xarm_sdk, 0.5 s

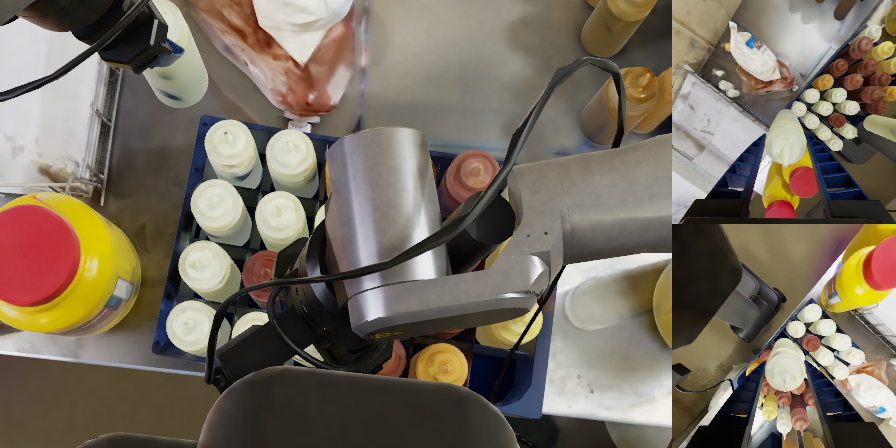R 186 15 332, -16 21 -96, 76 65 1, 55. L 435 180 398, 16 -20 -97, -76 -65 1, 55. Camera 126 -13 1169, 19 2 -98, 10 -100 0
right.set_servo_cartesian([185.8, 15.4, 332.1, 179.2, -15.4, 131.1])
right.set_gripper_position(460)
left.set_servo_cartesian([435.0, 180.4, 398.1, 179.4, -15.0, -49.1])
left.set_gripper_position(454)

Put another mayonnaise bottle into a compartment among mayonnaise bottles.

right.set_servo_cartesian([183.5, 12.5, 266.3, 179.8, -15.1, 131.1])
right.set_gripper_position(339)
left.set_servo_cartesian([435.0, 180.5, 398.0, 179.4, -15.0, -49.1])
left.set_gripper_position(339)
